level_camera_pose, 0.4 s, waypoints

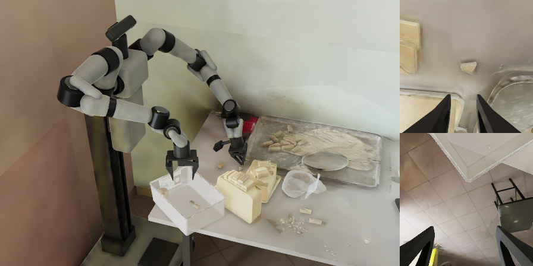R -60 1043 1250, 2 99 -15, 100 -1 4, 66. L 189 1264 1627, 28 96 -8, 26 0 97, 27. Camera 1317, 0 56 83, 100 0 0
R485761563502599485600499504066 L547816657528596492526500597027

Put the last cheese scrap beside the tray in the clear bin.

L545821658529595495517500599033
